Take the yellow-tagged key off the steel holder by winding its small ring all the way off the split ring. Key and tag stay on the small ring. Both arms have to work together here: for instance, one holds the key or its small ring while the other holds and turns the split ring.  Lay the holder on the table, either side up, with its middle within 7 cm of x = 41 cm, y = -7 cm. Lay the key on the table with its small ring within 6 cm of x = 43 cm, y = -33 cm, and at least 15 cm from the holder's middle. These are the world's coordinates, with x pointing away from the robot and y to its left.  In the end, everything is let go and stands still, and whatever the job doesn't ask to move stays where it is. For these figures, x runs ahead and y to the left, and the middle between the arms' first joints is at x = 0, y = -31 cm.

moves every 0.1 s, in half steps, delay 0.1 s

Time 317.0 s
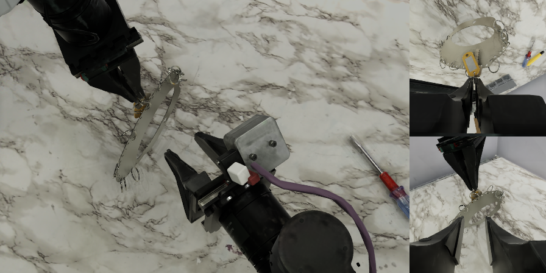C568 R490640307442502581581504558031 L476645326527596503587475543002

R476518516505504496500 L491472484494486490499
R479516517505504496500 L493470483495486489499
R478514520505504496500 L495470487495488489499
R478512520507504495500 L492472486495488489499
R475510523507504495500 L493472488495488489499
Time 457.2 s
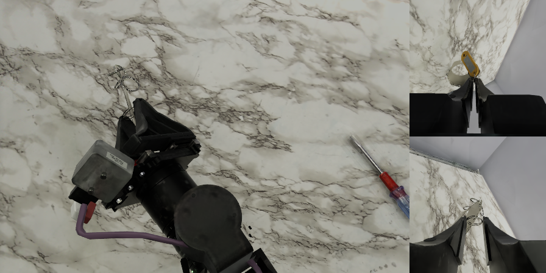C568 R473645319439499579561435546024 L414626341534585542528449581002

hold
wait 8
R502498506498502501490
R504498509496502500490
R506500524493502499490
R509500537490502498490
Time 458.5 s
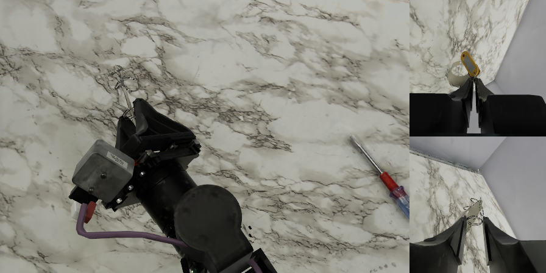C568 R474645319439500580561436547024 L414626341533584542528449581002

R513498557488502498490
R513502568488502498490
R514516574485502495490
R513528577484500494490
R510534576482498494490
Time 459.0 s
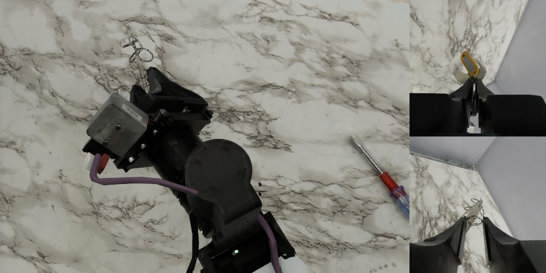C568 R478644333442504582563438547024 L414626341533584542528449581002

R511534573482498494490
R507534564483498496490
R507532558483498496490
R503530544485498495490
R503530538485498495490
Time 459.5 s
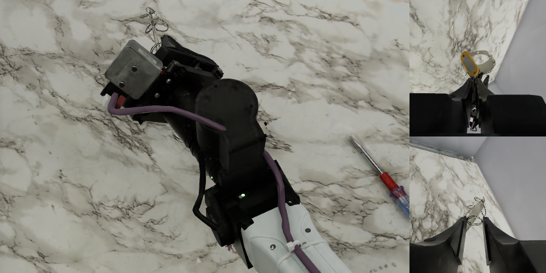C568 R481648344443509582562440550024 L414626341533585542528449581002

R498528527483500496490
R491524521481500495490
R482520508479500496490
R476514499479500496490
R466516492477500497490
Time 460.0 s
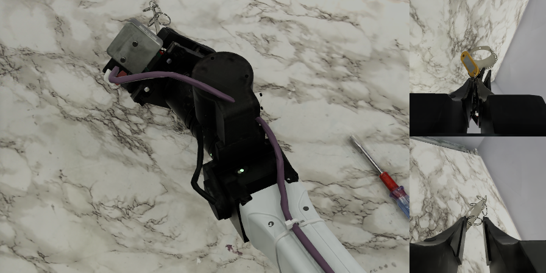C568 R481651348444517581562443555024 L414626341533585542528449581002

R454518484476502495490
R439522478476502495490
R435530473475502493490
R435536473475504493490
R439544473475506493490
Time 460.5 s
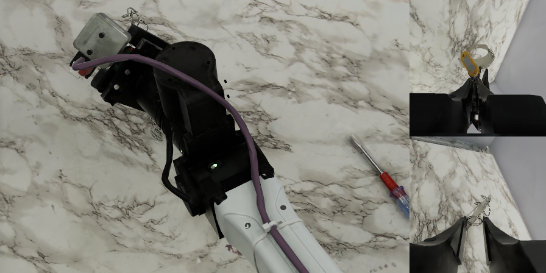C568 R469653343443527577560450562024 L414626341533585542528449581002

R442550474475508493490
R444554474477508492490
R445570473475508491490
R449584471472508490490
R455602471469508487490
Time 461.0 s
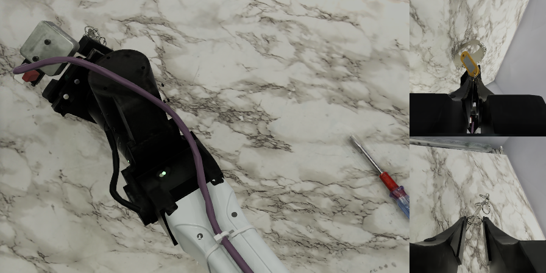C568 R457655340443531576561454564024 L414626341533585542528449581002

R462616470466508486490
R474622474465510484490
R482610477470510484490
R489574483478508488490
R488548488484506492490
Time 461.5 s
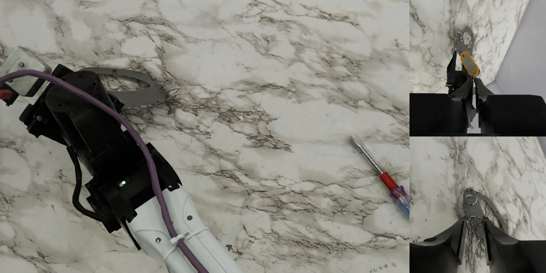C568 R450673336447546572561461569024 L414626341533585542528449581002

R487530490487506495490
R486526493489506494490
R487530490489504494490
R490534487489502494490
R492536486489502494490
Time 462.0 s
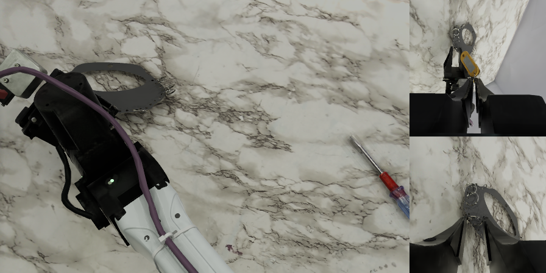C568 R449677336449550570562464570024 L414626341533585542528449581002

R493534488491502493490
R492528490493502494490
R491526489493502494490
R491524489495502493490
R492518490496500495490
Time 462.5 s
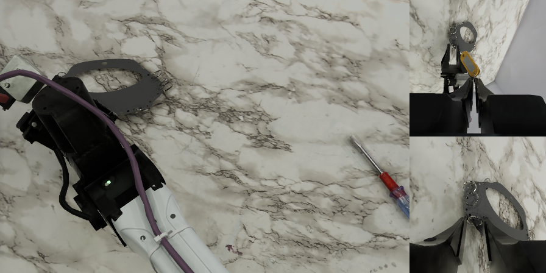C568 R448680335450551570562466570024 L414626341533585542528449581002

R494516492496500495490
R497514493496500495490
R497512493496500495490
R497514493496500495490
R497514493496500495490
R497512493
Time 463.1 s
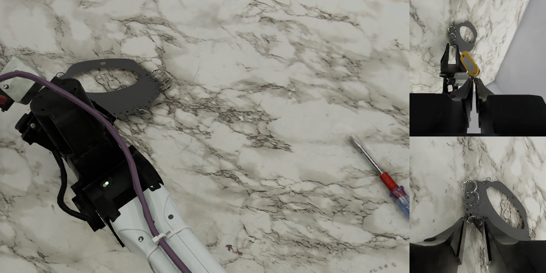C568 R448680335450552569562466570024 L414626341533585542528449581002

R497510493
R498506494
hold
hold
R502496504
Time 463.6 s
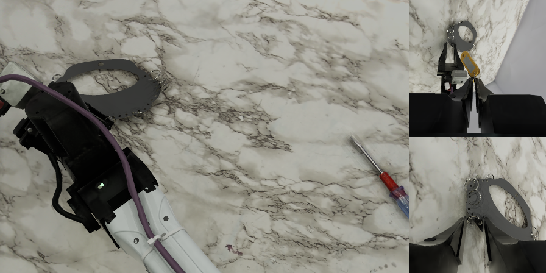C568 R447682334451554568561466571024 L414626341533585542528449581002

R502496504
R502496504
R501498502
hold
hold
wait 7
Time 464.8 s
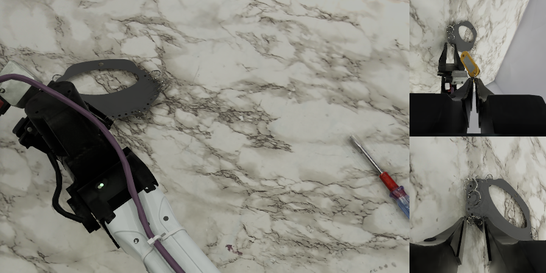C568 R447682334451553569562465571024 L414626341533585542528449581002

hold
hold
hold
hold
hold
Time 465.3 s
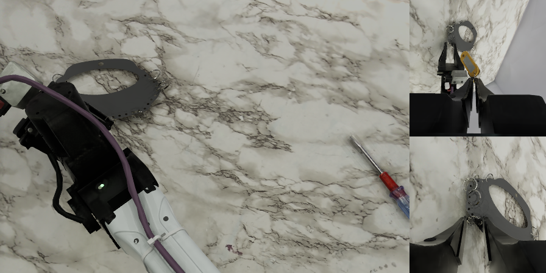C568 R447682334451554569562466571024 L414626341533585542528449581002

hold
R501496502
hold
hold
R501496502
R501496502
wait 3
R499500498
R500504496
R500506494
R501510493
R501508493500500500514
R498500496503500501505
R500498496
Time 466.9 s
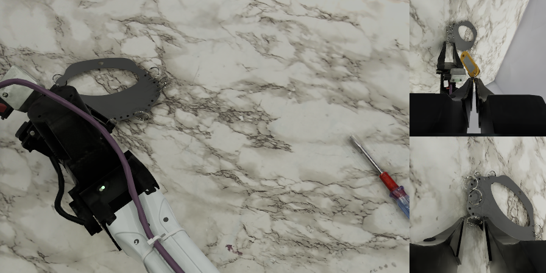C568 R448684333451555568561466571031 L414626341533585542528449581002

R498496496503500501495
R498494496
R497490497
R497486497
R496480500503500503504
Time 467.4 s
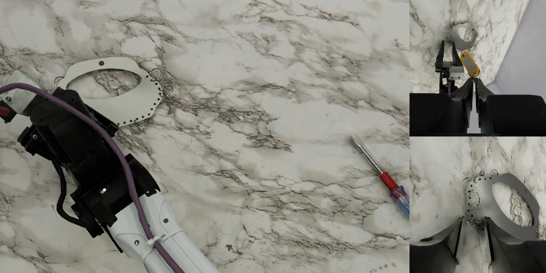C568 R448686333452555568561465571029 L414626341533585542528449581002

R497480497
R496480500
R495482498
R496486500
R496494500
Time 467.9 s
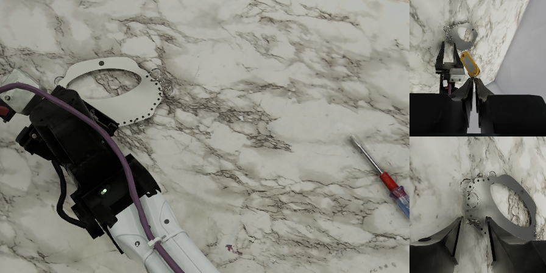C568 R448684333451554569562465571032 L414626341533585542528449581002

R498498501500500500505
R500502500500500500505
hold
hold
hold
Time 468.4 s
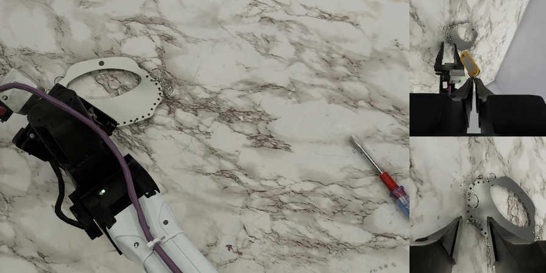C568 R447684333451554569562465571036 L414626341533585542528449581002

hold
R503494497
R504486494
R510468487
R514450481
R533422465497506503500
R551400451494512507500
R568394439491518510500
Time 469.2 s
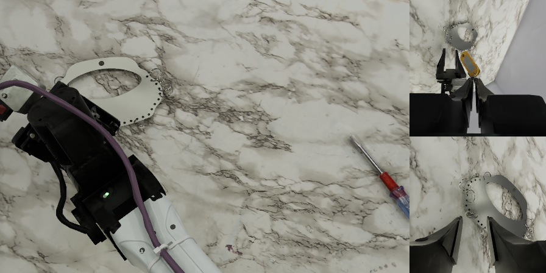C568 R453671327452553570564467569036 L414626341533585542528449581002

R576392438492522512500
R581426445491524510500
R586466451490524506500
R588498457486524504500
R565522475487518501500
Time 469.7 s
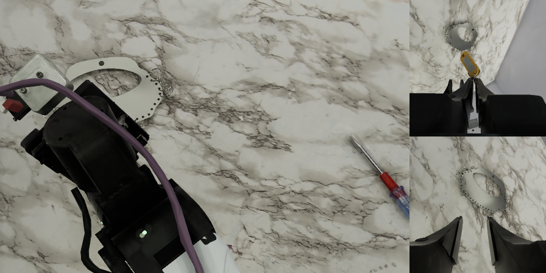C568 R465653315456551574574474562036 L414626341533585542528449581002

R570516480490520502500
R573508478493522503500
R588504466493524503500
R568496480497520503500
R567490483498520505500
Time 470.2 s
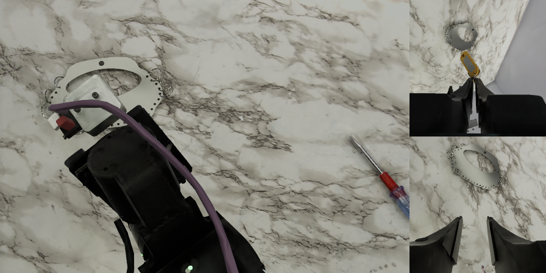C568 R477652309463553576580478555036 L414626341533585542528449581002

R570498482498522505500
R586512468493524503500
R570514480494520502500
R570506482494520502500
R573510478493520503500
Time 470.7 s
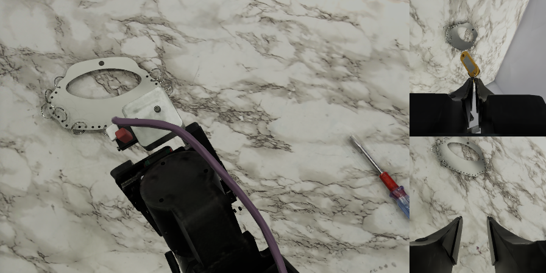C568 R488647304469550580587481546036 L414626341533585542528449581002

R588518466490524502500
R570520475492520501500
R572518474492520501500
R575524471489520500500
R590532462487522499500
